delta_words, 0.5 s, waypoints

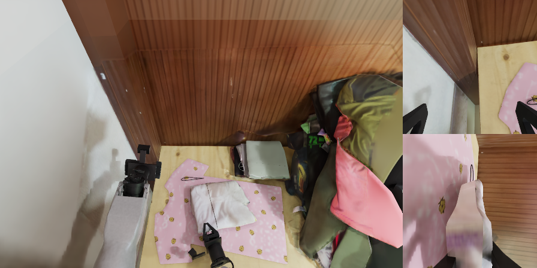R 19 915 250, -32 18 93, -6 -98 17, 23. L -234 717 443, -9 59 80, 99 17 -2, 89. Base. Camera 971, 0 77 64, 100 0 0

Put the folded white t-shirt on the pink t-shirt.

R down 2 near 1 tipaway 1 open 27 B499500500
